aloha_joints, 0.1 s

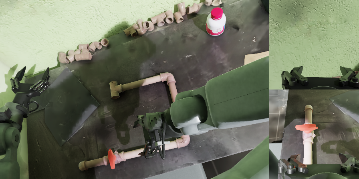R joints 33 22 -119 125 41 -7 -7, 245 -89 99, 8 62 -78, 100 -6 5, 89. L joints 65 -69 -25 -106 -5 22 10, 582 187 219, 93 -27 -24, -32 -93 -18, 89. Camera 76 -244 847, 42 14 -90, -24 -94 -26
[1.136, -1.197, -0.431, -1.848, -0.086, 0.376, 0.182, 1.00, 0.581, 0.387, -2.083, 2.186, 0.716, -0.129, -0.125, 1.00]

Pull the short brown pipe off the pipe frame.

[1.223, -1.141, -0.410, -1.909, -0.040, 0.330, 0.195, 1.00, 0.561, 0.388, -2.090, 2.182, 0.697, -0.111, -0.103, 1.00]
